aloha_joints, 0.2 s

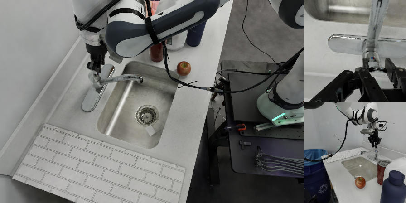R joints -10 32 14 -80 -14 120 18, 757 2 160, 18 -5 -98, 18 98 -2, 32. Camera 530 432 747, 3 -45 -89, -100 -7 0
[-0.171, 0.557, 0.252, -1.388, -0.238, 2.097, 0.322, 0.37]

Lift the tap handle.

[-0.172, 0.559, 0.254, -1.385, -0.236, 2.103, 0.321, 0.00]
